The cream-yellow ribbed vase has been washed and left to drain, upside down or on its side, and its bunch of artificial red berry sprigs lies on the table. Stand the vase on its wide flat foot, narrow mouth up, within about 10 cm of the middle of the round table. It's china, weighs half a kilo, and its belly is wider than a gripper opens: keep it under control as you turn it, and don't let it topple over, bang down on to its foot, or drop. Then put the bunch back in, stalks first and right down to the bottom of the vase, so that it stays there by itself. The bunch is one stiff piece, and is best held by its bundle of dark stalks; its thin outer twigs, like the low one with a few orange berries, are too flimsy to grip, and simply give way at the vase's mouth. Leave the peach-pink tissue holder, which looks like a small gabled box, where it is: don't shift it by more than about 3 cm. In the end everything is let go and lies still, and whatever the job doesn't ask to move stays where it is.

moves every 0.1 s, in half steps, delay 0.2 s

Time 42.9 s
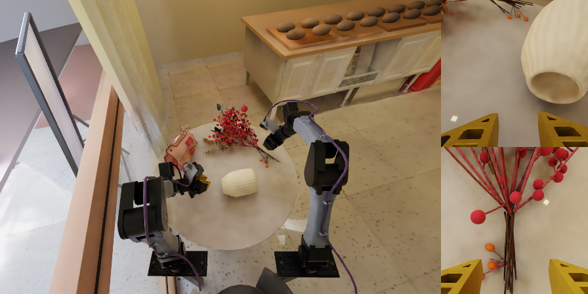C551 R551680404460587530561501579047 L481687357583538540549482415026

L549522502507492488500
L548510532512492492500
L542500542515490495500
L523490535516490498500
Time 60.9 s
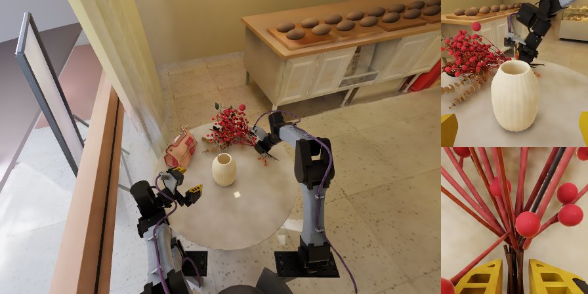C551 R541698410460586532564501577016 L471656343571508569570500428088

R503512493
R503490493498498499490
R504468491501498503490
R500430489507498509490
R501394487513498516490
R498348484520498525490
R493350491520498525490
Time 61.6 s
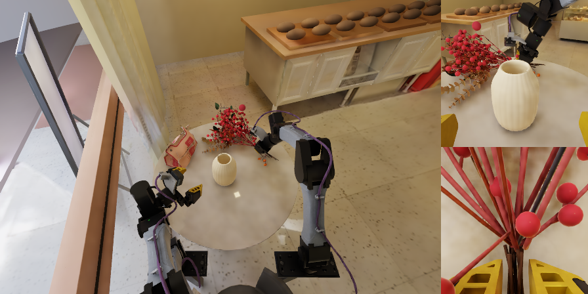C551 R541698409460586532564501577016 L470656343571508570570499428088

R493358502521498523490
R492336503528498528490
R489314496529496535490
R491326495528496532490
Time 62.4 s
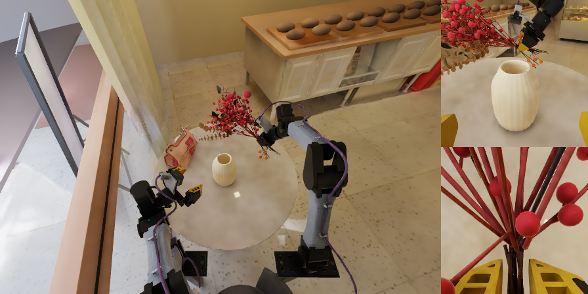C551 R540678407450577539564502577016 L470656343571508570570499428088

R492346488528496526490
R489332485531494529490
R483314478533494536490
R486326482533494532490
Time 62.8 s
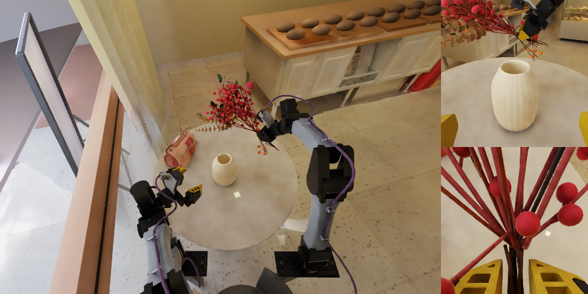C551 R539667406444571543564503577016 L470656343571508570570499428088

R487342484533494526490
R483326483538494530490
R487350484533494526490
R470322471539494532490
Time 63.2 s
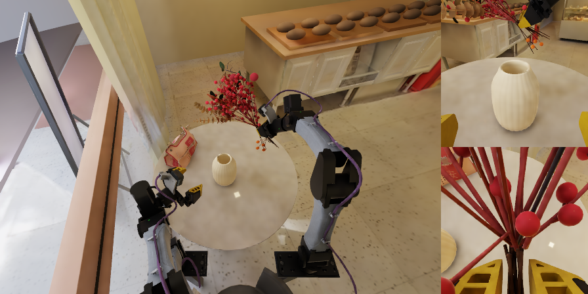C551 R537656404439564547564506576016 L470656343571508570570499428088

R475336475538494528490
R479352477536492523490
R466330472540492529490
R468352472535490525490
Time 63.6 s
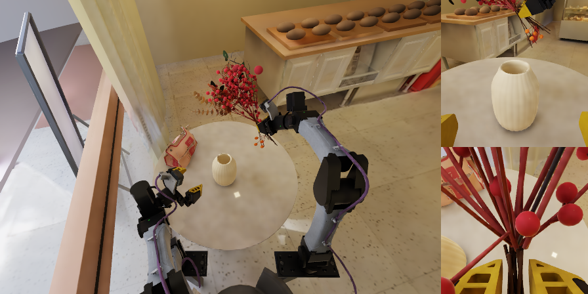C551 R536648403435556551566507575016 L470656343571508570570499428088

R472362472535490520490
R449340459543488527490
R456354459540490524490
R463362462537490521490
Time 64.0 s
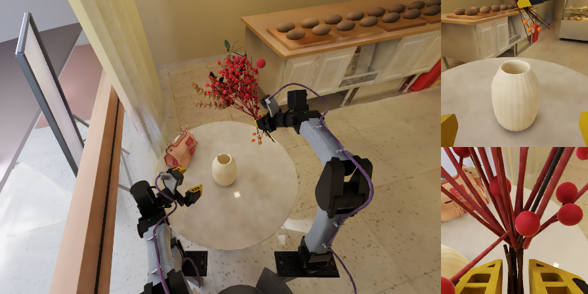C551 R533642402433551554566508575016 L470656343571508570570500428088

R450334457547490529490
R463348464544492526490
R469360464539490522490
R460354461544492524490
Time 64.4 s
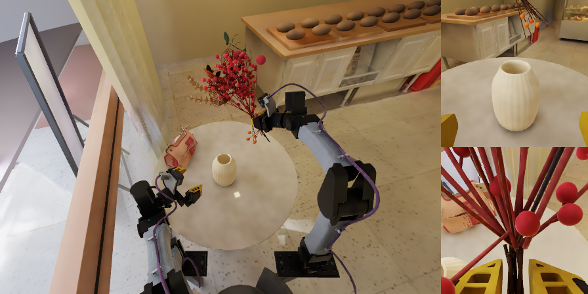C551 R528637399429543556565510575016 L470656343571508570570500429088

R447354449547494529490
R451362449546492526490
R471360463544494519490
R478352468549500523490
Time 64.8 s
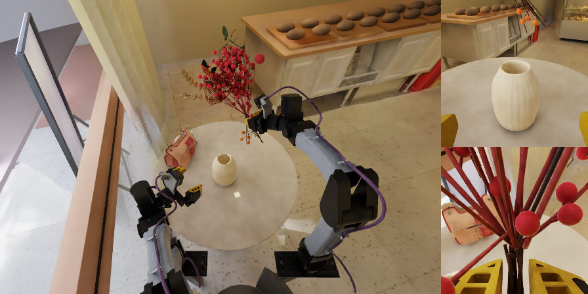C551 R520633395425534556563511577016 L470656343571508570570500429088

R464358456551502529490
R468368455546502526490
R451360449550500530490
R477358465548502525490
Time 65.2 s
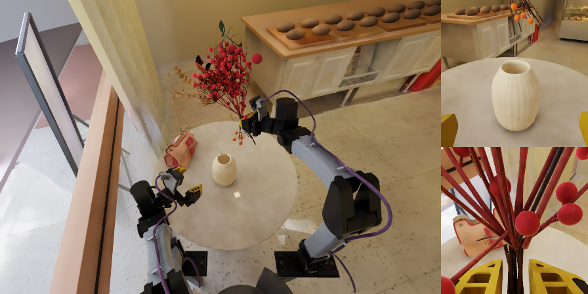C551 R514631391422526558561511578016 L470656343571508570570500429088

R477360461549504528490
R461370461546504524490
R443382459544504524490
R432390460541504520490
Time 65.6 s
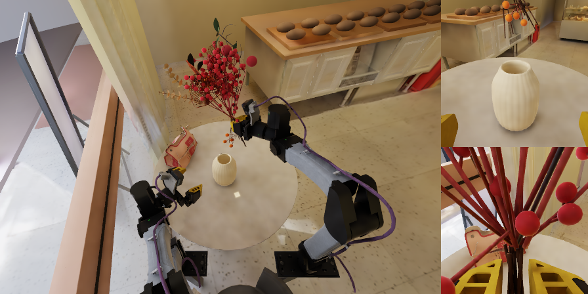C551 R506629387420517558560510579016 L470656343571508570570500429088

R459390473538506519490
R475404488534508518490
R484422496528510515490
R481434499525508514490
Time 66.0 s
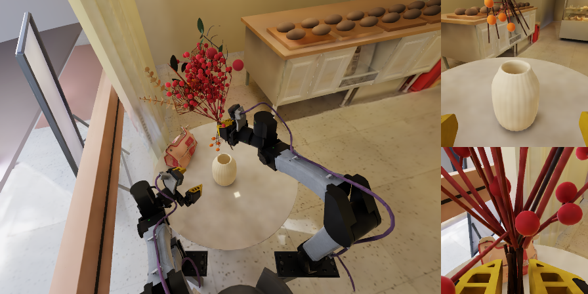C551 R494627382418511557558507582016 L470656343571508570570500429088

R474444494523506513490
R482442497523504513490
R492440499523504513490
R497432503525504514490
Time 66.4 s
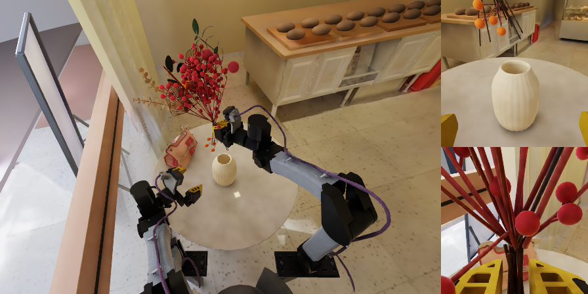C551 R489628381420509559559505580016 L470656343571508570570500429088

R496430500525504514490
R493432497523504513490
R493436497523504513490
R493436497523502513490
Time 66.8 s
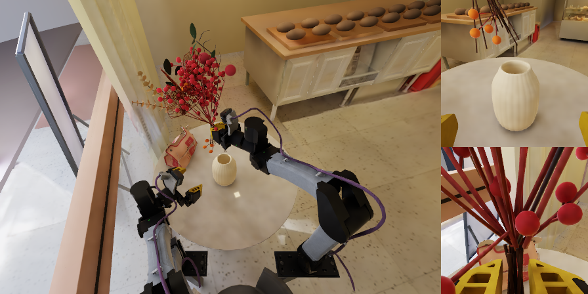C551 R487630381420509559560505580016 L470656343571508570570500429088

R497434501522502515490
R502428501522502515490
R504422500522504515490
R505420498522502515490
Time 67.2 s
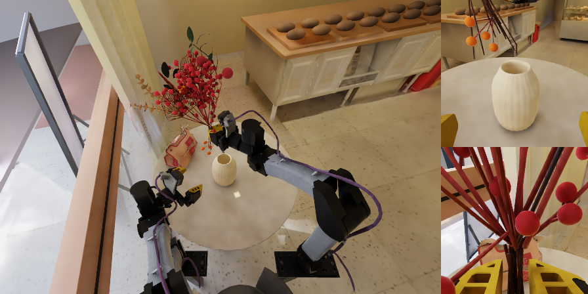C551 R486633381420509559560505580016 L470656343571508570570500429088

R505420498522502515490
R503420497522502515490
R505424498521502512490
R504432495517502511490
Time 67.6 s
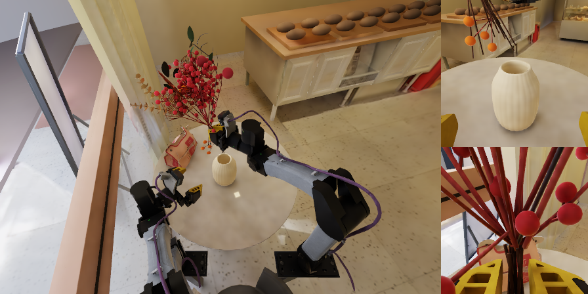C551 R486632382420508560560504580016 L470656343571508570570500429088

R504442495515500510490
R504448495512500507490
R504454495510500506490
R505464493507500505490
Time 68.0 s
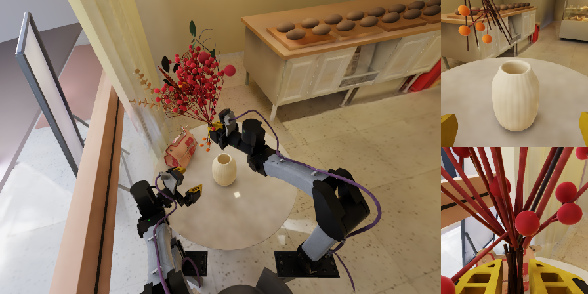C551 R486629382421503561561503579016 L470656343571508570570500429088

R504478495
R501494498
R499508502
R499514502
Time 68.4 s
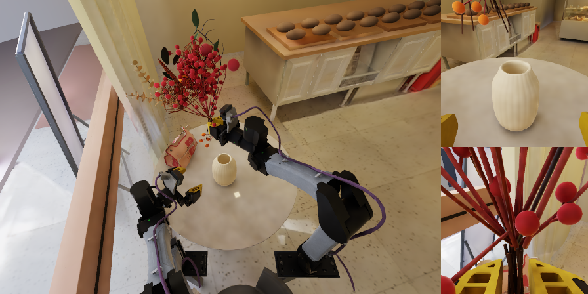C551 R486622381421497561561500579016 L470656343571508570570500429088

R499514502
R499514502
R499514502
R499514502
R499514502
R499512502
R499512502
R500526500
R503538497
R507556494
R511572494
R514578491
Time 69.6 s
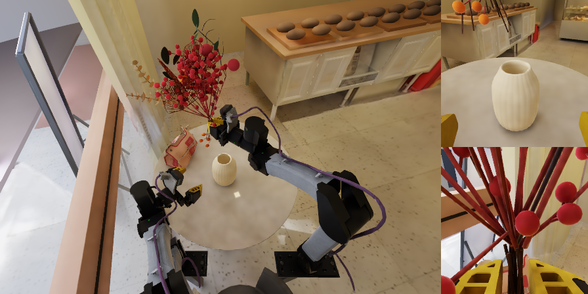C551 R486623381421497561561501579016 L470656343571508570570500429088

R516578491
R516582491
R516586491
R517594494
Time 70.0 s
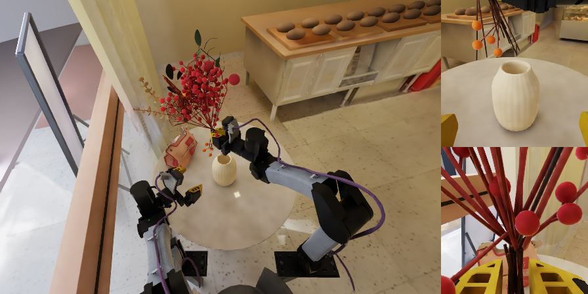C551 R488635378421500561561501579016 L470656343571508570570500429088

R519598495
R521592495
R523584496
R522568493506498502490
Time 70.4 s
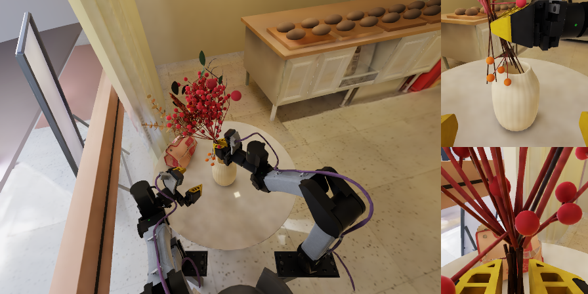C551 R490648376421501561561502579016 L470656343571508570570500429088

R518556492506498502490
R514536492506496502490
R508522495506496502490
R508518497504496501514
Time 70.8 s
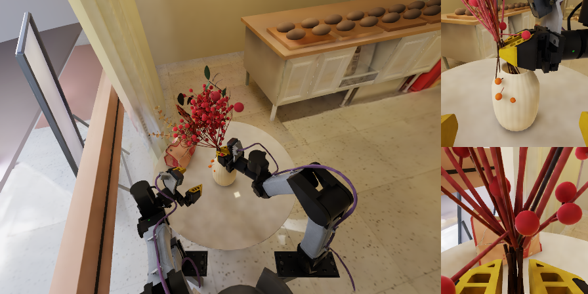C551 R492658376422500562562502578016 L470656343571508570570500429088

R508522497
R508530497499496497508
R508536497495496496500
R506540496493496495512
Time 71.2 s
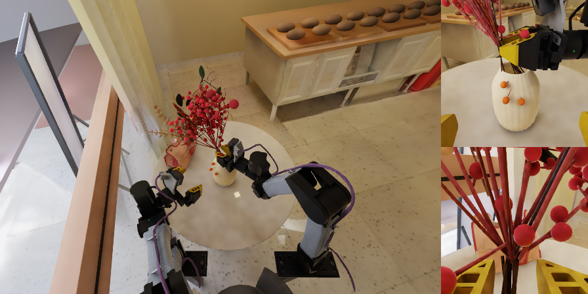C551 R492656376422495562562500579028 L470656343571508570570500429088

R502538494491498495514
R499524497493498495528
R499512497497500497521
R506504496498500499513
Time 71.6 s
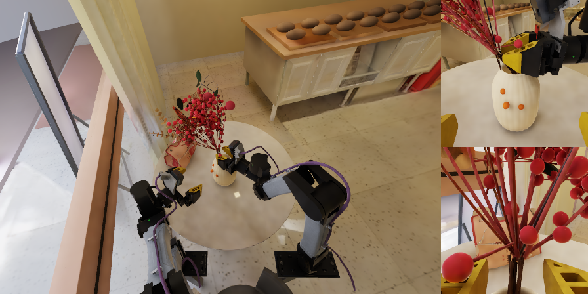C551 R493660375421497561561500579043 L470656343571508570570500429088

R513502490
R524500482
R533488476
R543472467506500502506
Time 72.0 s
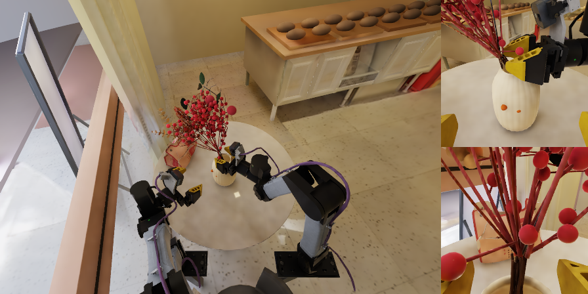C551 R494662374421499561561501579061 L470656343571508570570500429088

R550464459506500502506
R560458450507500505508
R562452447509498505505
R543460461509498505500
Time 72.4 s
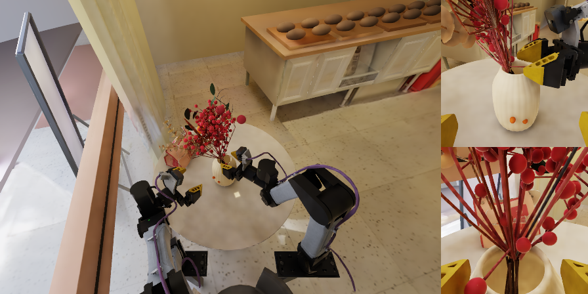C551 R502665369421502561561503579068 L470656343571508570570500429088

R537462465509498505505
R533468466507498503505
R538470463506498502500
R534466468507498503500
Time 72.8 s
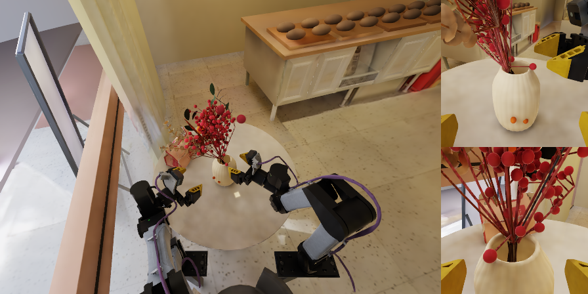C551 R510662363421501561561502579074 L470656343571508570570500429088

R519478478
R516490481
R515492482
R517488483
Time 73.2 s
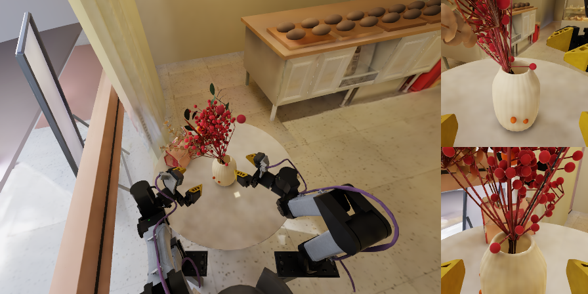C551 R515659359421498561561500579075 L470656343571508570570500429088

R515486482
R515490484
R515496484
R514498486
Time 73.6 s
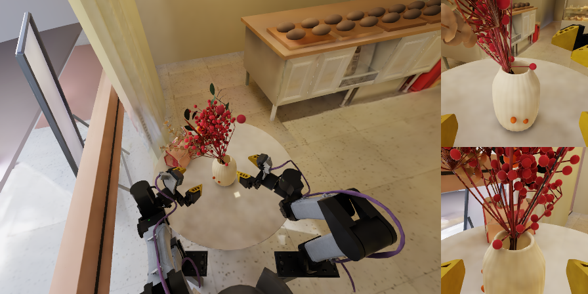C551 R517658357421497561561499579075 L470656343571508570570500429088

R509498488
R505496491
R502498494
R504498495
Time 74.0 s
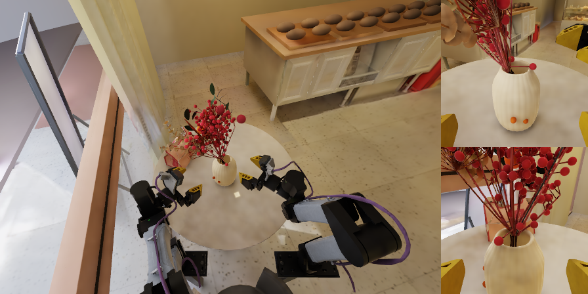C551 R519658356420497560561499580075 L470656343571508570570500429088

R503498497
R503498497
R503498497
hold
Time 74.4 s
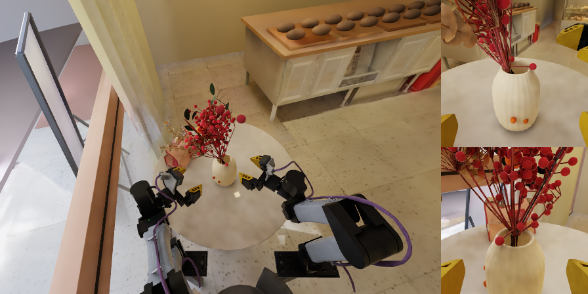C551 R519657356420497560560499580075 L470656343571508570570500429088

R502504501
hold
hold
hold
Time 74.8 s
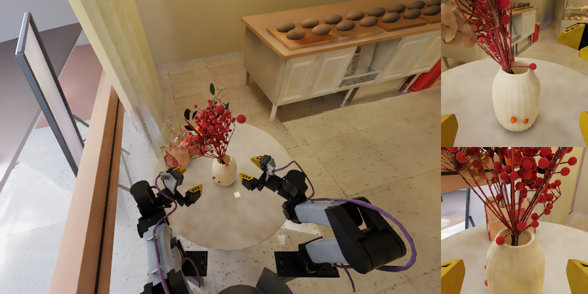C551 R519657355420498560560500580075 L470656343571508570570500429088

hold
hold
hold
hold
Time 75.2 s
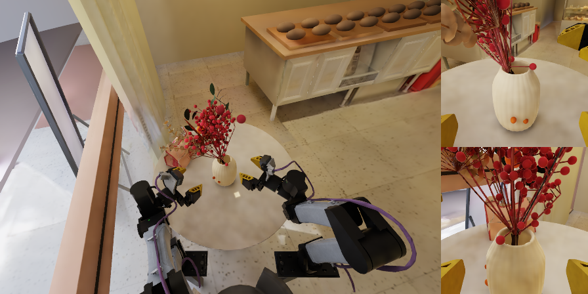C551 R519657355420498560560500580075 L470656343571508570570500429088

hold
hold
hold
hold
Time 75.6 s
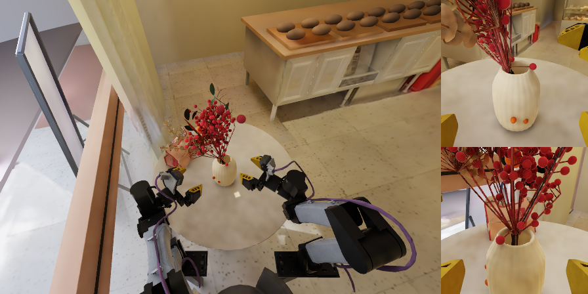C551 R519657355420498560560500580075 L470656343571508570570500429088

hold
hold
hold
hold
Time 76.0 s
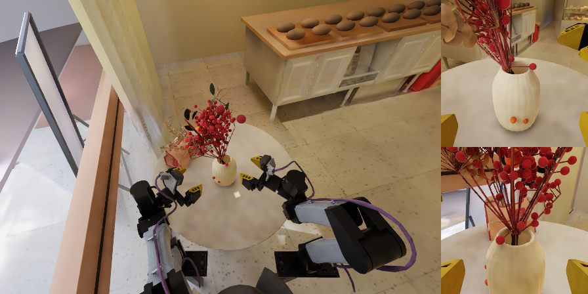C551 R519657355420498560560500580075 L470656343571508570570500429088

done
